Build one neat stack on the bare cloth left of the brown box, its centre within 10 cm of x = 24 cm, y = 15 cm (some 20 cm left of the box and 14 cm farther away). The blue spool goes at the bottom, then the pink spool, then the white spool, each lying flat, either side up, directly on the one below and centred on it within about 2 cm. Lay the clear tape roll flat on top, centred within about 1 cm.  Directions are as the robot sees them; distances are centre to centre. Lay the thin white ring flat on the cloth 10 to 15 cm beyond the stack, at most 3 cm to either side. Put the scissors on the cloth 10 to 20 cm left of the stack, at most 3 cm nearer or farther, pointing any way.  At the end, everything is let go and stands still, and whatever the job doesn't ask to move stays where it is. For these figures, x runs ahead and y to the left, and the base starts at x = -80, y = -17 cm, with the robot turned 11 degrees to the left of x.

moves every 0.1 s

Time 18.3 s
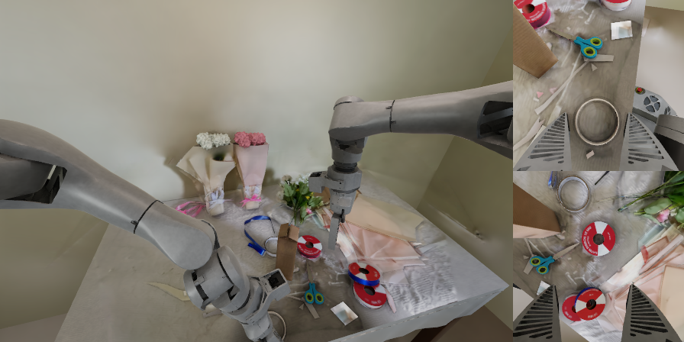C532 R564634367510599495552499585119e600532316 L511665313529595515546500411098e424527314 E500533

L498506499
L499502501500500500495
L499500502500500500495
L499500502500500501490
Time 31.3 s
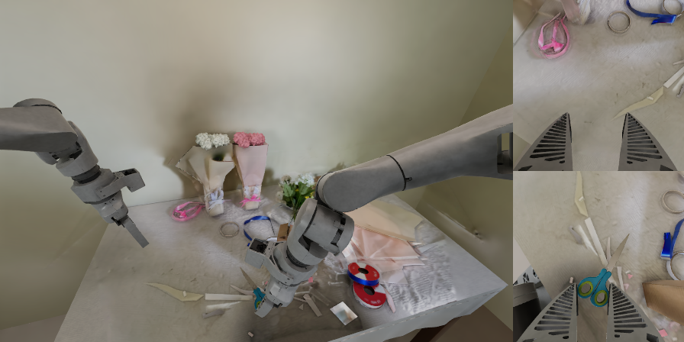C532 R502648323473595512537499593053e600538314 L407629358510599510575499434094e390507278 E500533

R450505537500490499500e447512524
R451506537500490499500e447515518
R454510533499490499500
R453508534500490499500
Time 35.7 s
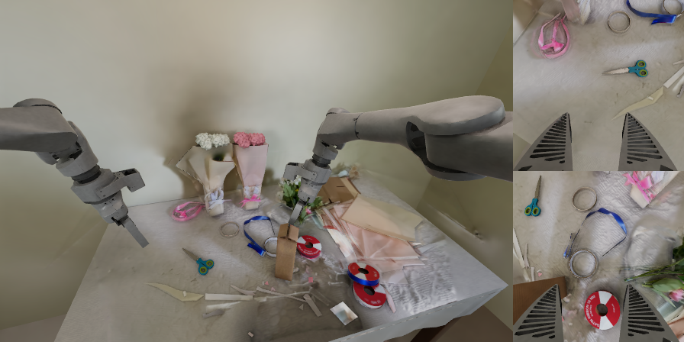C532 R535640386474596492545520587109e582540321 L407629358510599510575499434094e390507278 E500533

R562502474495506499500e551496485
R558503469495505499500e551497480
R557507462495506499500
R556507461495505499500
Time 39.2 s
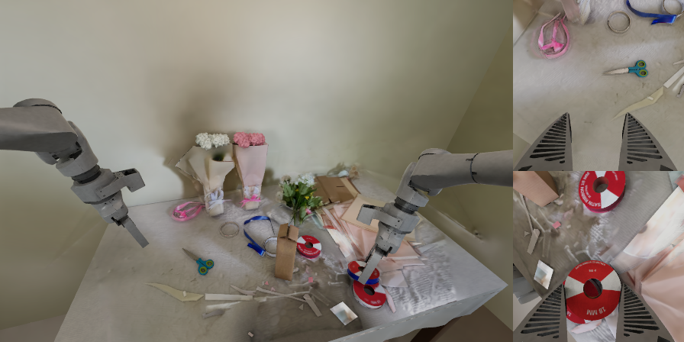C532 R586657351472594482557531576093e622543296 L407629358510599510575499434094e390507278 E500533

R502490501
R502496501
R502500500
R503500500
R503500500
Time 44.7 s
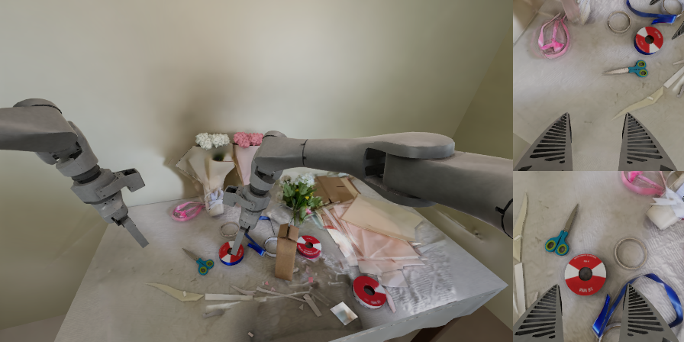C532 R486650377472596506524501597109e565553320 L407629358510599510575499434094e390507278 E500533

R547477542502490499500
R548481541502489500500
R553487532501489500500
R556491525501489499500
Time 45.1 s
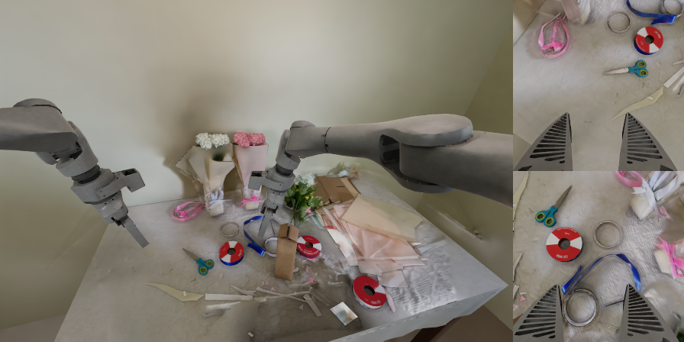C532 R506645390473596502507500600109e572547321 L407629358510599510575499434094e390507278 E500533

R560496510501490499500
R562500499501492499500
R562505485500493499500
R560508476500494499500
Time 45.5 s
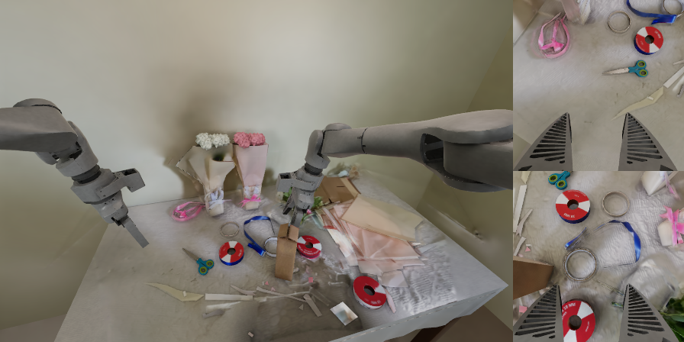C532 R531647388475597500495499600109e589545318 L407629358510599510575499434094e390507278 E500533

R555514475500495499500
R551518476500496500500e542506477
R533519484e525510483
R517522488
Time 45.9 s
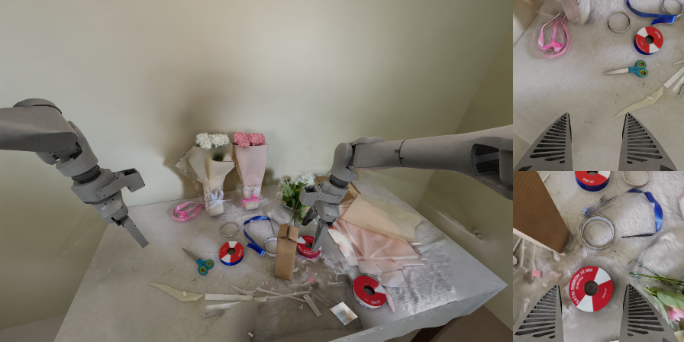C532 R548654381475597499491499600109e603546312 L407629358510599510575499434094e390507278 E500533

R506513495
R503505497
hold
hold
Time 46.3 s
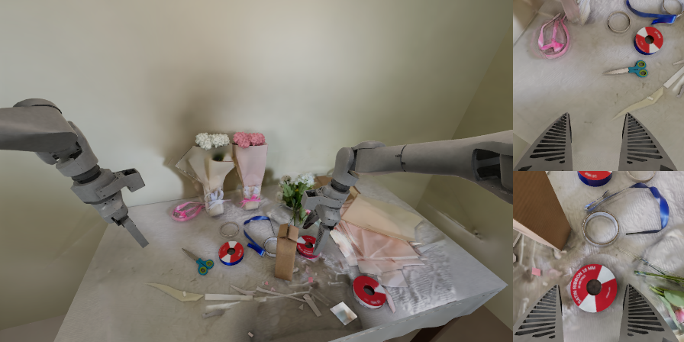C532 R549656380475597498490499600109e603548311 L407629358510599510575499434094e390507278 E500533

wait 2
R501510501
R501520501500499499500
R500522499
R499519499
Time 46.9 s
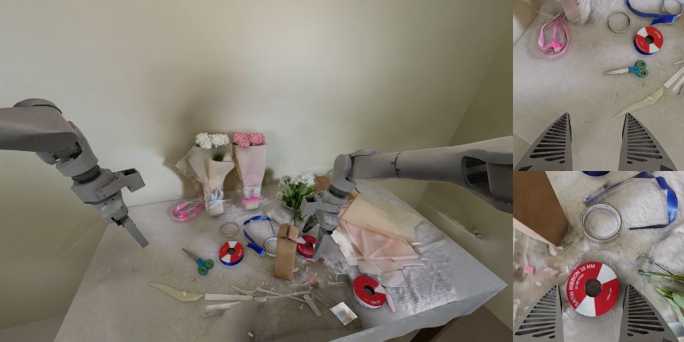C532 R549663380476597498490499599109e601551311 L407629358510599510575499434094e390507278 E500533

R500512499
R500506499
R500502500500500500495
R500501501500500500495
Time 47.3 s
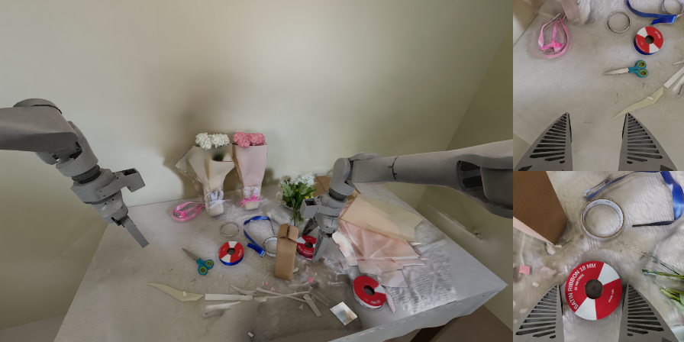C532 R549665380476597498490499599105e601552311 L407629358510599510575499434094e390507278 E500533

R500500501500500500490
R499500500500500500490
R499500500500500500490
R500500500500500500490
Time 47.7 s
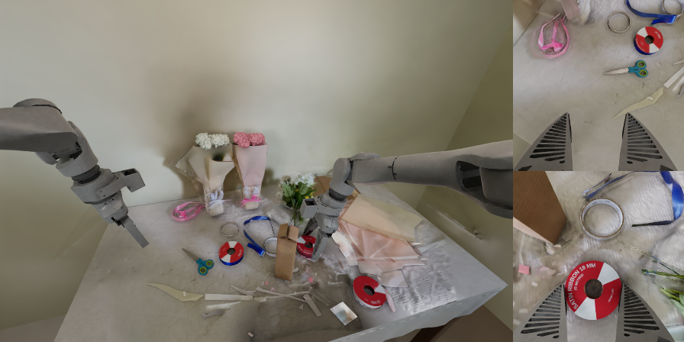C532 R549665380476597498490499599093e600552311 L407629358510599510575499434094e390507278 E500533

R500500500500500500490
R500500500500500500495
R500500500500500500495
R500497500500500500495
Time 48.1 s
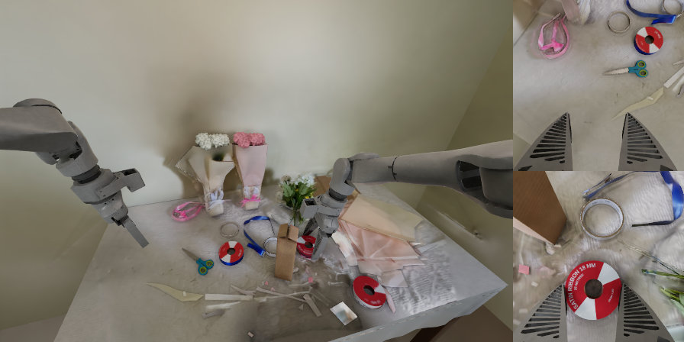C532 R549665380476597498489499599093e601552311 L407629358510599510575499434094e390507278 E500533

R500493500500500500505
R500487500
R501483501
R501488502
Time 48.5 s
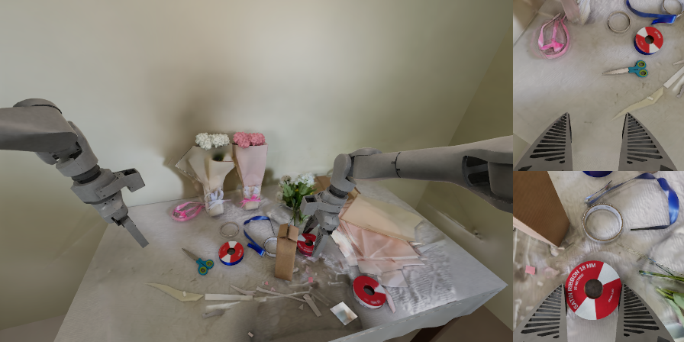C532 R549661380476597498489499599093e602550311 L407629358510599510575499434094e390507278 E500533

R501495502
hold
hold
R498486501
R495474502
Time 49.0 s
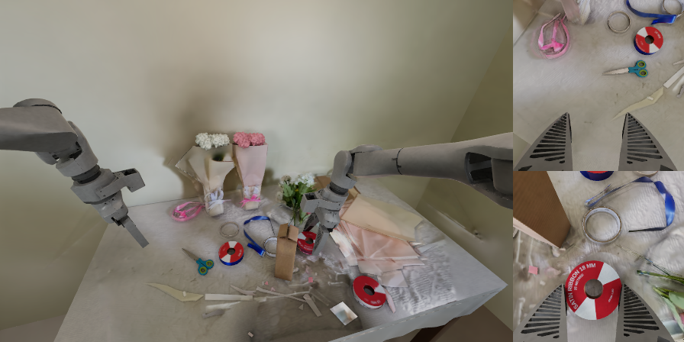C532 R549658380476597498489499599093e601548312 L407629358510599510575499434094e390507278 E500533

R479463512501504500500
R465457521501506500500
R451464526500506501500
R445474529500507500500
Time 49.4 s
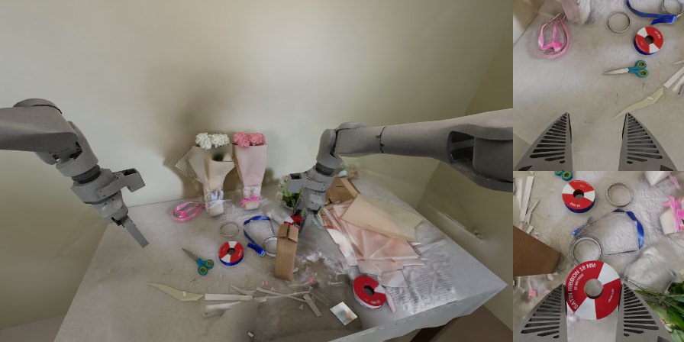C532 R534643388476597500498499600093e592543317 L407629358510599510575499434094e390507278 E500533

R438484519500507500500
R432491508500506500500
R432499493500505500500
R432504482500504500500
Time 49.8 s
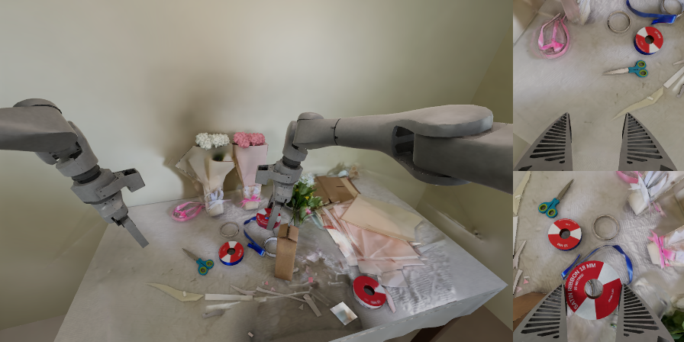C532 R508640390476597504507498600093e573544322 L407629358510599510575499434094e390507278 E500533

R436510471
R438513465
R443519464499501500500
R447524465e467525491
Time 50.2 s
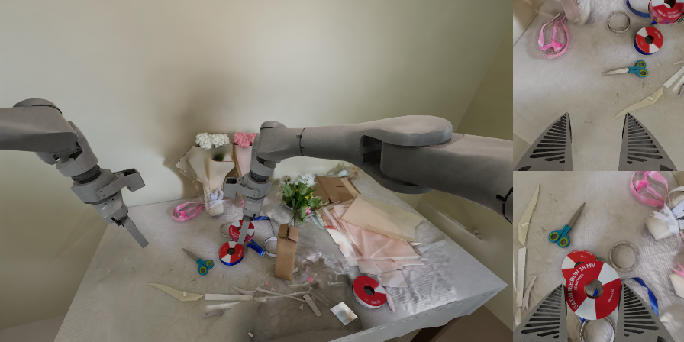C532 R484645378476597505509497600093e561548321 L407629358510599510575499434094e390507278 E500533

R465526474e475525491
R482528482
R494515495
R497504498
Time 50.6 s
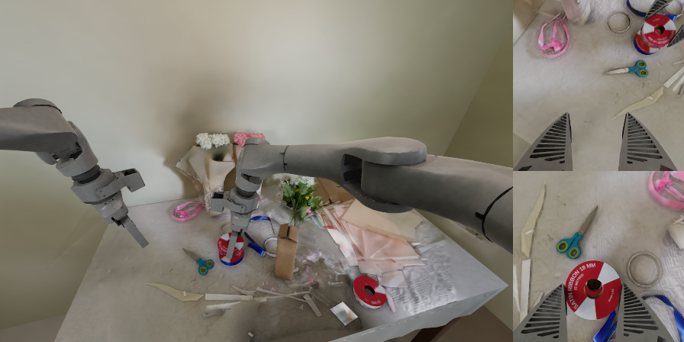C532 R477653371476597503509499600093e554555318 L407629358510599510575499434094e390507278 E500533

hold
hold
R499508501
R499516501
R499518500
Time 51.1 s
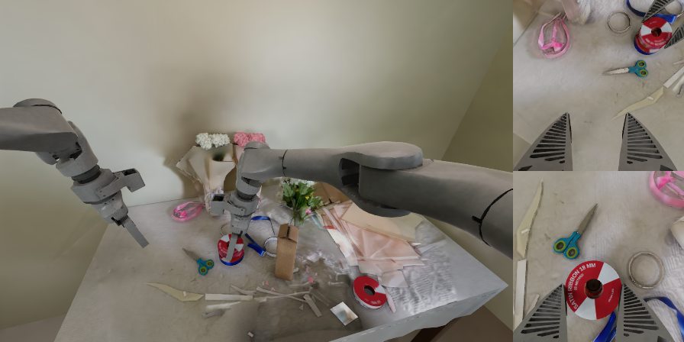C532 R477656372476597503509499600093e553557317 L407629358510599510575499434094e390507278 E500533

R499517499
R500511500
R500507500
R500503500500500500518
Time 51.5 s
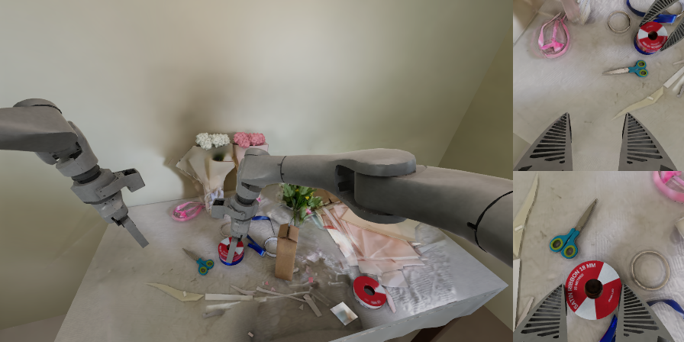C532 R477660372476597503509499600096e552559316 L407629358510599510575499434094e390507278 E500533

R500502499500500500518
R500501500500500500512
hold
hold
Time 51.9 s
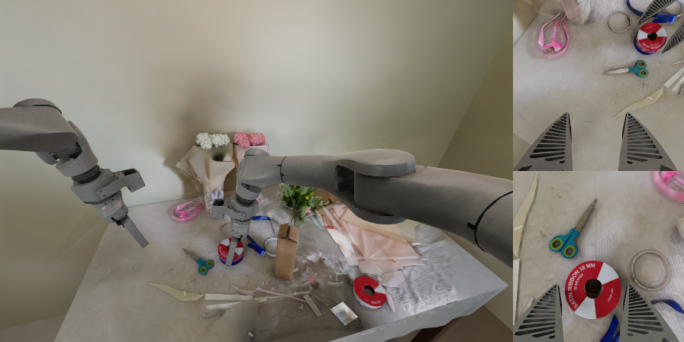C532 R476660372476597503509499600109e552558316 L407629358510599510575499434094e390507278 E500533

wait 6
R501489499
R501477500
R509463507500499501500
R518456513
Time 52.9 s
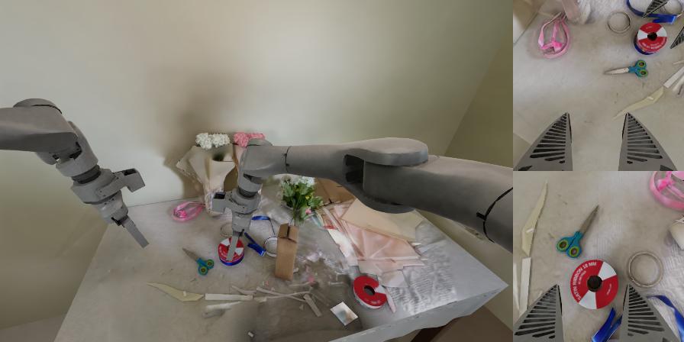C532 R479651372475597502507500600109e557554318 L407629358510599510575499434094e390507278 E500533

R535462524501497502500
R547470530501495503500
R554480536501495503500
R554485536501495504500
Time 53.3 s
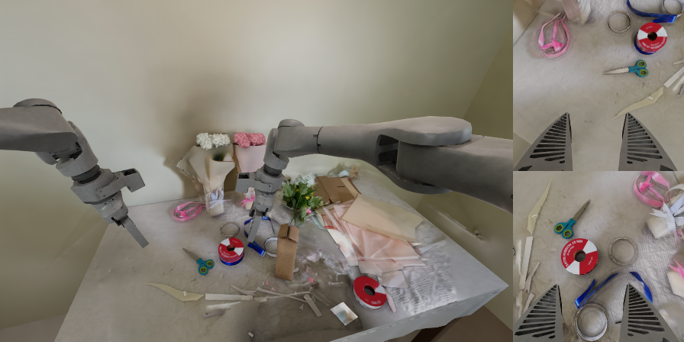C532 R497641383471596500500500600109e570548321 L407629358510599510575499434094e390507278 E500533

R558491529502495504500
R561495522501494503500
R564498508500494503500
R563500497501494503500
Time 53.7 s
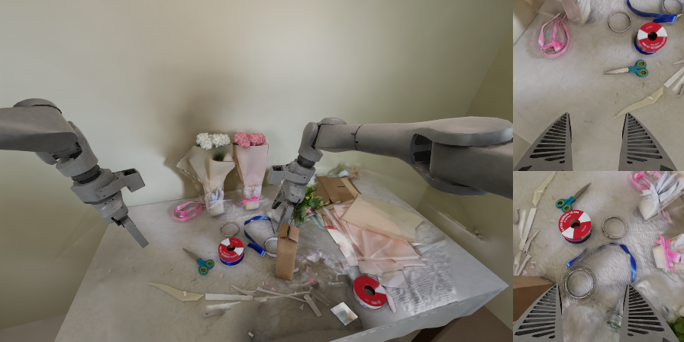C532 R521640390467594497490499600109e584547319 L407629358510599510575499434094e390507278 E500533

R561503482500494503500
R558504475500495503500
R555505469500495503500
R553505466500495503500
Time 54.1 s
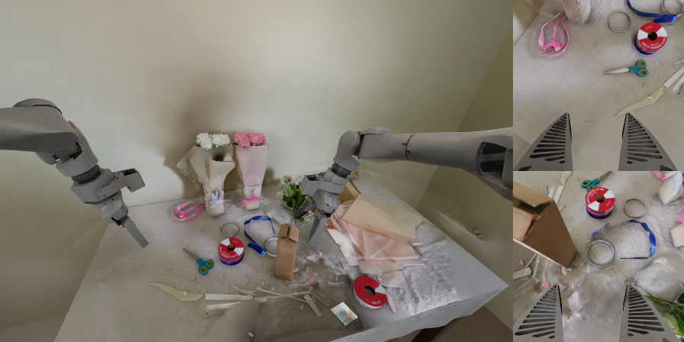C532 R544643378464593493482500598109e605547310 L407629358510599510575499434094e390507278 E500533

R550505462500496502500
R547506459500496502500
R545506458501496503500
R545507458501496503500
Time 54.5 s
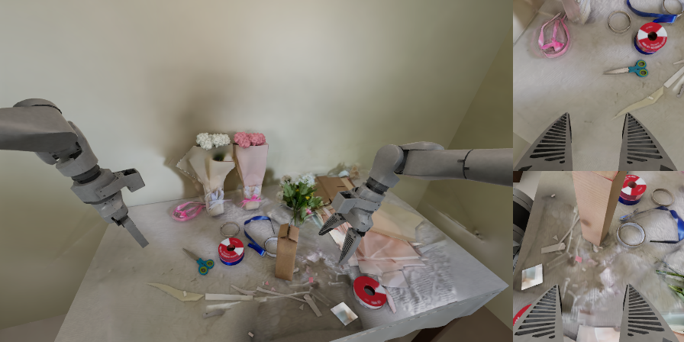C532 R564647362461592490475500597109e622546295 L407629358510599510575499434094e390507278 E500533

R545509457500496502500
R544511456499496502500
R541513457499496502500
R538515460500496502500
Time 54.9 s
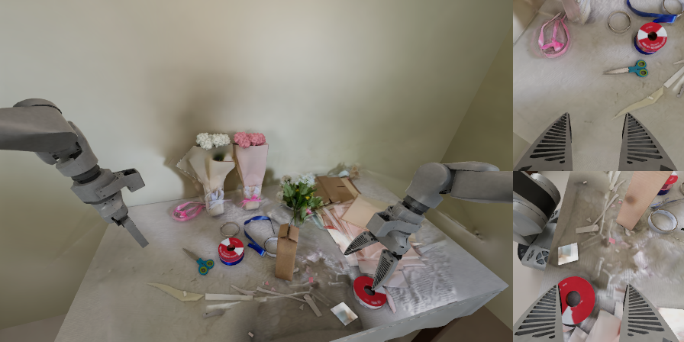C532 R582652345460591487468499595109e630547281 L407629358510599510575499434094e390507278 E500533

R526515472
R516515484
R507508493
R503503498
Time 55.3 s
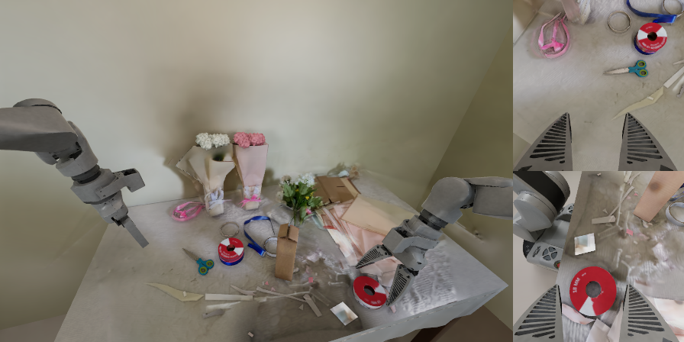C532 R588656339459590486467499594109e632548276 L407629358510599510575499434094e390507278 E500533

hold
hold
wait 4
R500510500500499500500
R501520500
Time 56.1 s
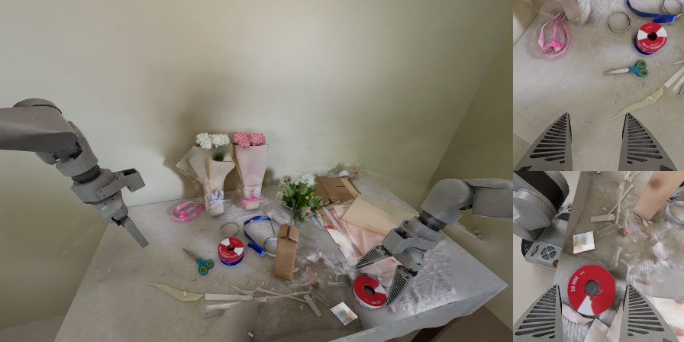C532 R588659340459590487467499594109e632549277 L407629358510599510575499434094e390507278 E500533

R500521498
R500518498
R500511499
R500506498
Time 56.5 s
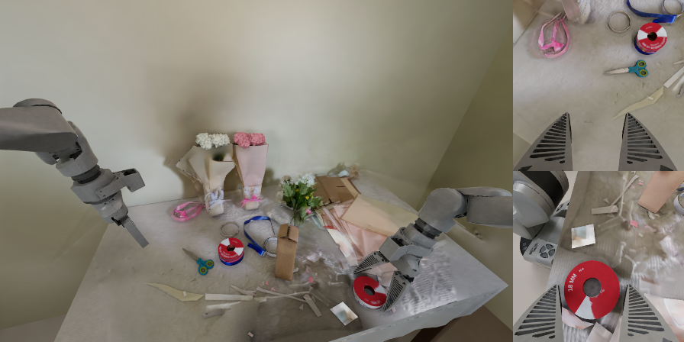C532 R588665339459590486467499594109e631551279 L407629358510599510575499434094e390507278 E500533

R500502499500500500495
R500501499500500500495
R500501499500500500490
R500501499499500500490
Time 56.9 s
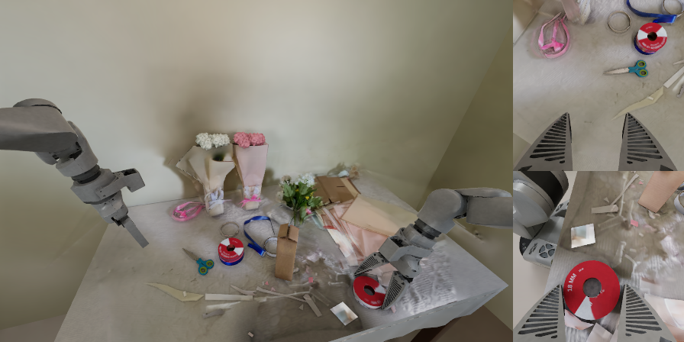C532 R588665339459590486467499594098e631551279 L407629358510599510575499434094e390507278 E500533

R500500499499500500490
R499499500500500501490
R499499500500500501490
R500500500500500500495
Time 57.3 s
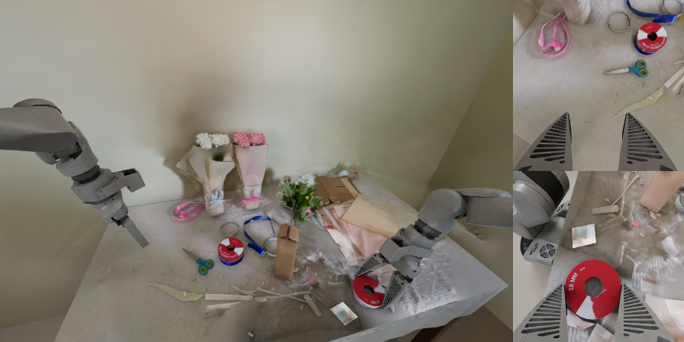C532 R588665339459590486466499594092e630551279 L407629358510599510575499434094e390507278 E500533

R500500500500500500495
R500496500500500500495
R500493500500500500505
R500488501
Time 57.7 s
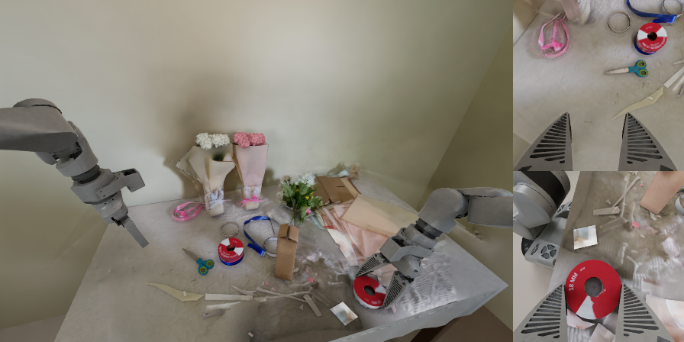C532 R588664338459590486466500594092e631551279 L407629358510599510575499434094e390507278 E500533

R500484502e503488499
R500488504e502489501
R499491511
R499497505
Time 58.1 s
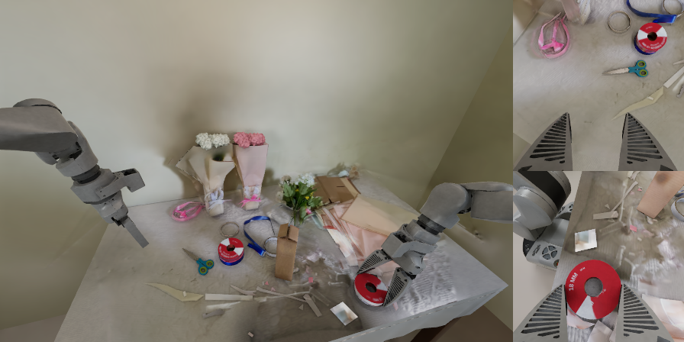C532 R588660338459590486466500594092e631548278 L407629358510599510575499434094e390507278 E500533

R500499502
R500499502
R499499502
hold
hold
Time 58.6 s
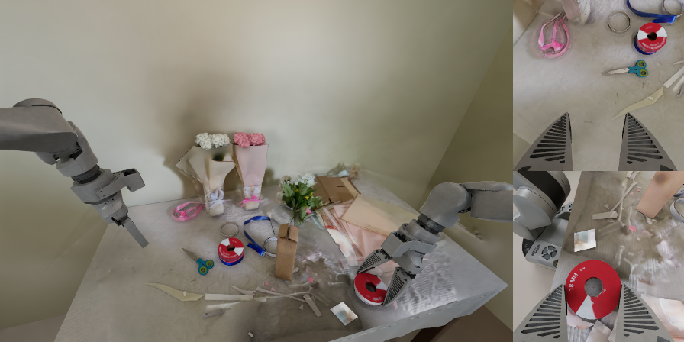C532 R588660339459590486466499594092e631548279 L407629358510599510575499434094e390507278 E500533

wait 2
R494491506500501500500
R489482512500502500500
R476476527500505500500
R464474540500507500500
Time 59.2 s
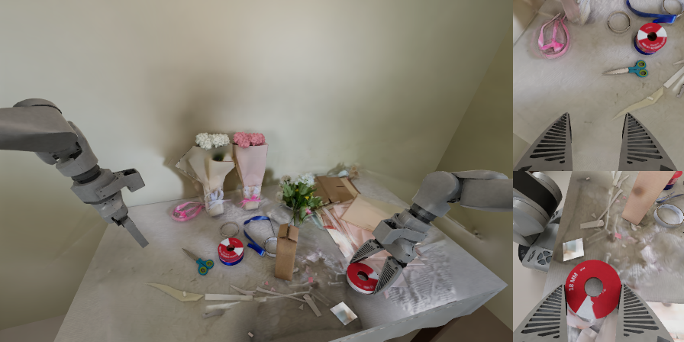C532 R581653346458590488472500596092e630546282 L407629358510599510575499434094e390507278 E500533

R458477545501507500500
R456480547501507500500
R454483548500508500500
R455484549500508499500
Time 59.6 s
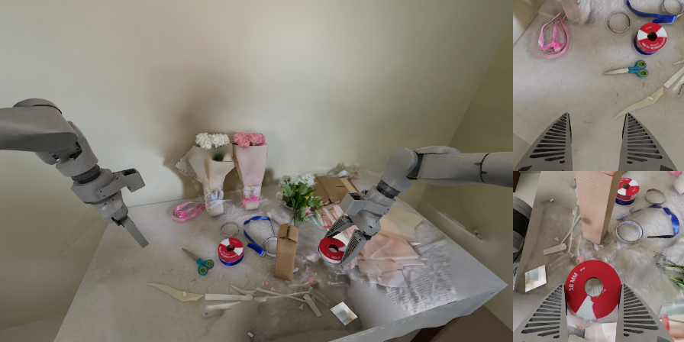C532 R562646364457590493484500599092e622544295 L407629358510599510575499434094e390507278 E500533

R455485548500508499500
R454486548501508500500
R451488545501508500500
R449490541500508500500
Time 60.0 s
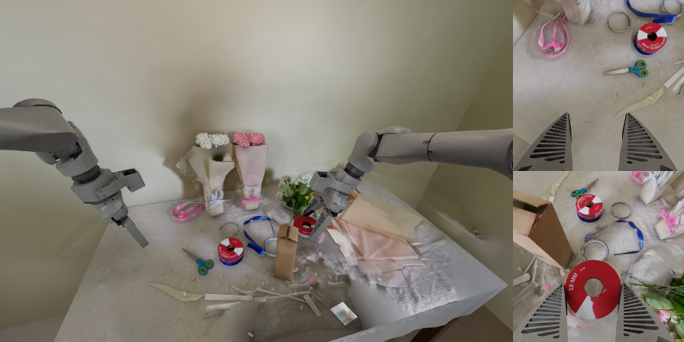C532 R542639383456590499496499600092e608544309 L407629358510599510575499434094e390507278 E500533

R445491536499508500500
R442492532499509499500
R437494520500509499500
R434496511500509500500
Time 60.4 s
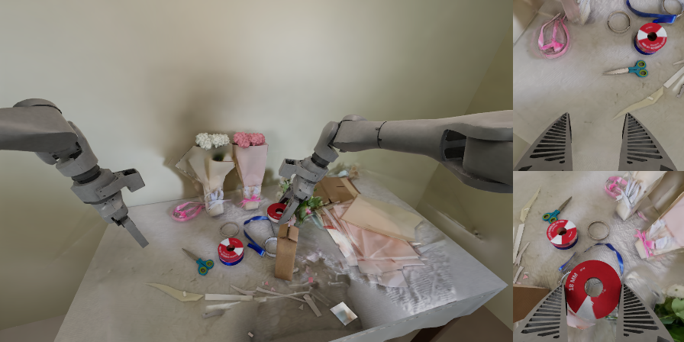C532 R518636395457590506510499599092e591545318 L407629358510599510575499434094e390507278 E500533

R435501492499508500500
R437505478499507500500
R441510464499505500500e487516500
R446514458499505500500e487523498
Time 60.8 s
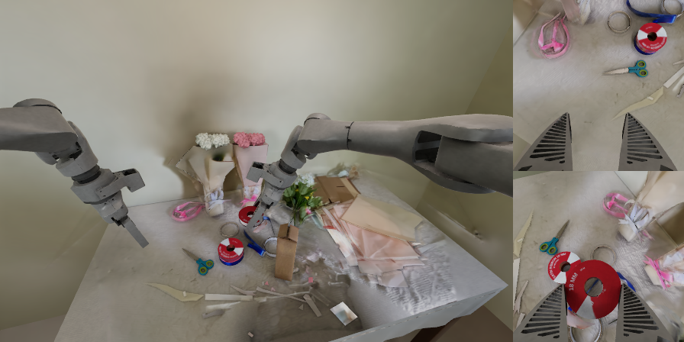C532 R492636386457590511521498598092e582548320 L407629358510599510575499434094e390507278 E500533

R453524455498504499500
R454527458498504499500
R468526471
R482526480
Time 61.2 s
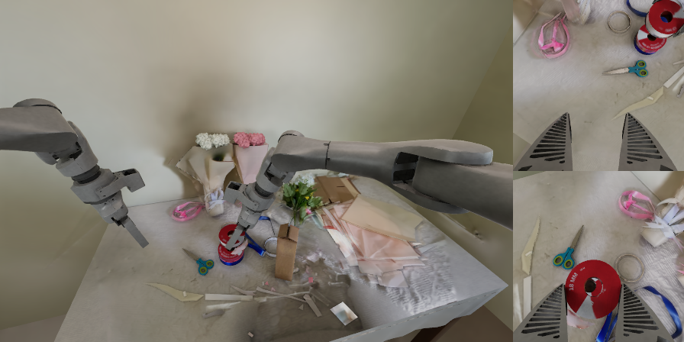C532 R478645373459590512526499597091e575556318 L407629358510599510575499434094e390507278 E500533

R492515492
R497506497
hold
hold
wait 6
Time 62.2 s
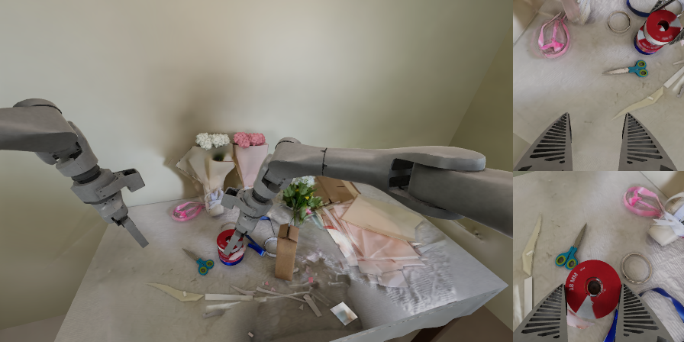C532 R477648371459590511526500597091e574558317 L407629358510599510575499434094e390507278 E500533

R500507501
R500515501
R501518499
R500517498
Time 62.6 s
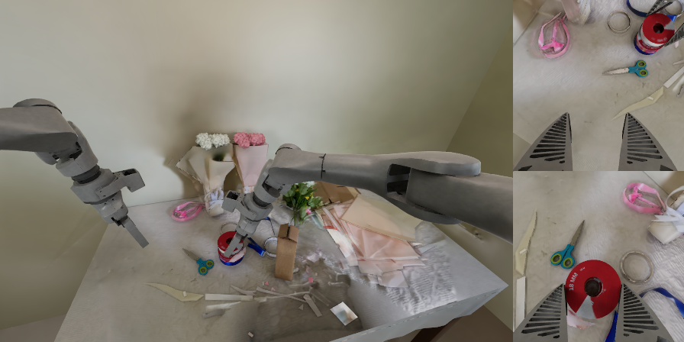C532 R477653372458590512526499597091e574560317 L407629358510599510575499434094e390507278 E500533

R500512498
R500507497
R500504497500500500519
R500502498500500500519
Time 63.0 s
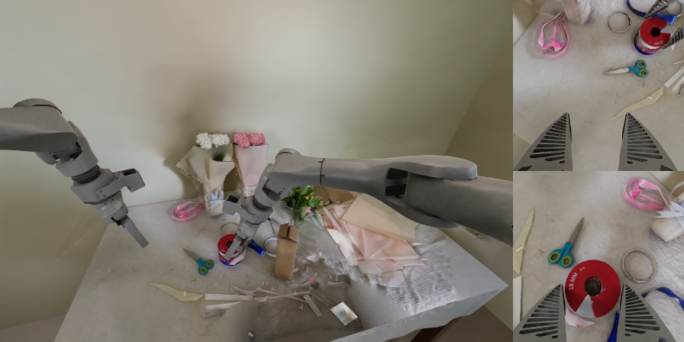C532 R477655372458590512526499597102e574562316 L407629358510599510575499434094e390507278 E500533

R500501497500500500512
R500500498
R500501497
R500501498
R500500498
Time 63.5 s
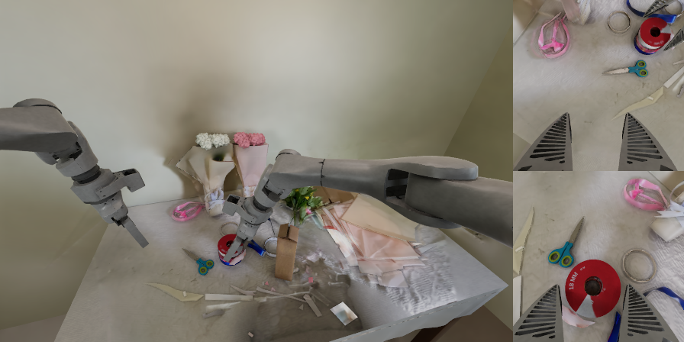C532 R477655372458590512526499597109e574562316 L407629358510599510575499434094e390507278 E500533

hold
hold
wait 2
R500489500 L511502503500501500495
R500478500 L522503506501502500495
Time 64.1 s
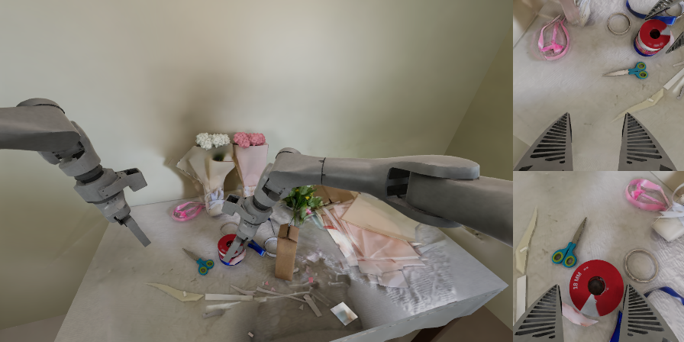C532 R477653371458590511526500597109e575560316 L410629360510599511575500434091e391507280 E500533

R509462508500501500500 L541505509501504499490
R518452513500502499500 L553508511501506498490
R532452521501504498500 L560510512501507498490
R542458526501505498500 L563510513501507498490
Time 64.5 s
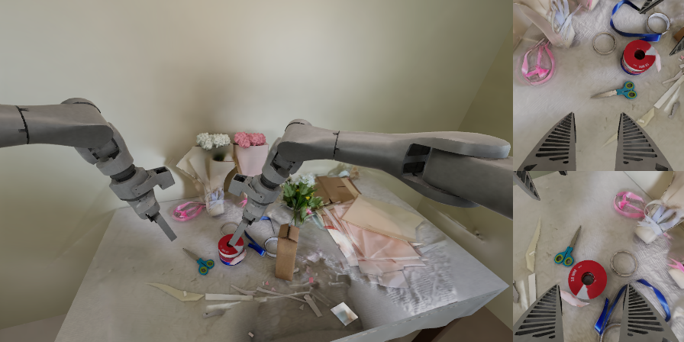C532 R485637376460591512529500596109e580552319 L430631366513598513570500429075e397508288 E500533

R550466529500505498500 L565510514501508498490
R552470531500505498500 L564511515501508498490
R557475531501507497500 L564513515502507498490
R558477528501507498500 L564514514502507497490e528516528
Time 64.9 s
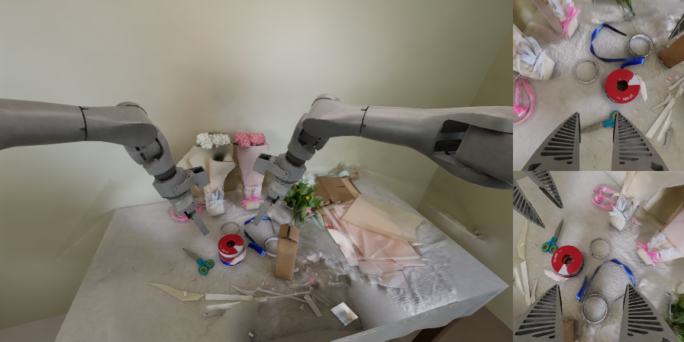C532 R505626386463592514537501593109e589543319 L455635375518597515563500422058e407510301 E500533

R562484519500507497500 L564516512501508497490e530519527
R563487515501507497500 L563520511500507498490
R563493505500507497500 L563520513501507498490
R565497499500508498500 L566519513501507497490
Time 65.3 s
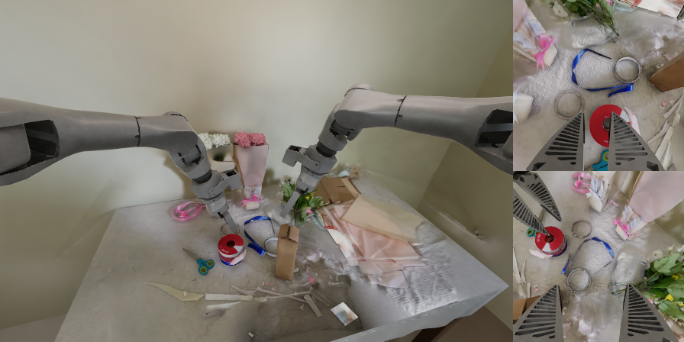C532 R530622390468593516545500589109e601539314 L480641381522596515555500417042e421517311 E500533

R565502493500508498500 L565521512501507497490
R565506489499508497500 L565522512501508497490e544526517
R559512489499507497500 L560525511501507497490e544529513
R554515490499506498500 L555532506500506497492
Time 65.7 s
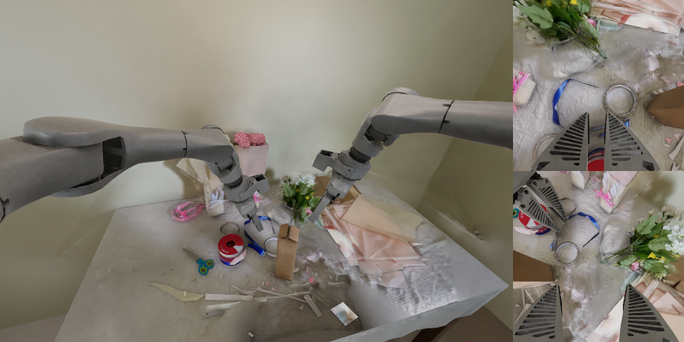C532 R554626386473595518554500584109e614539306 L503650388527595514547500412026e438526318 E500533

R536518494500504499500 L538528504500504498500
R519519497 L523524501
R507513498 L509515499
R503505500 L503506498
